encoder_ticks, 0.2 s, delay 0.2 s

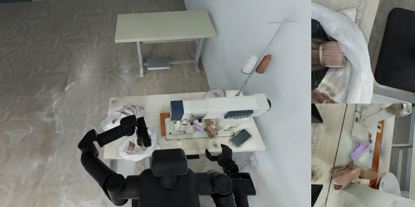R joints 67 -8 -47 -158 -33 34 26, 270 -350 82, 80 19 -57, 24 -97 1, 108. L joints 107 131 97 -114 -12 -10 -91, 341 129 36, -6 -1 -100, -23 97 0, 45. Camera -117 42 1262, 55 -1 -84, -6 -100 -3
2812,1959,1518,252,1675,2439,2341,108,3269,3543,3157,753,1911,1931,1011,45

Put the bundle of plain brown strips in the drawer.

2812,1959,1518,252,1675,2439,2341,108,3256,3540,3160,745,1925,1937,1001,0
